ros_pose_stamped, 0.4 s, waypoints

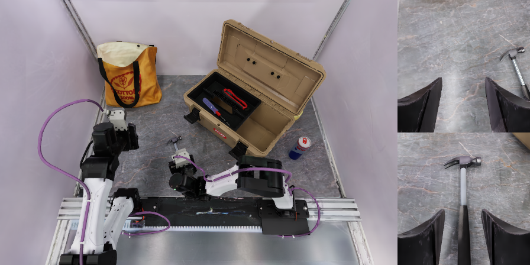R 189 119 62, 90 34 -27, 35 -93 1, 51. L 229 310 213, 84 2 -55, 2 -100 0, 56. Camera -166 9 954, 49 3 -87, 1 -100 -3
right_pose: {position: {x: 0.1885, y: 0.1193, z: 0.0623}, orientation: {x: -0.784, y: -0.147, z: -0.594, w: 0.104}}
right_gripper: {position: 0.0512}
left_pose: {position: {x: 0.2287, y: 0.3096, z: 0.2127}, orientation: {x: -0.879, y: -0.006, z: -0.476, w: 0.006}}
left_gripper: {position: 0.0560}

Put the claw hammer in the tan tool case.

right_pose: {position: {x: 0.1905, y: 0.1176, z: 0.0410}, orientation: {x: -0.784, y: -0.149, z: -0.593, w: 0.104}}
right_gripper: {position: 0.0523}
left_pose: {position: {x: 0.2288, y: 0.3096, z: 0.2129}, orientation: {x: -0.879, y: -0.005, z: -0.477, w: 0.005}}
left_gripper: {position: 0.0564}
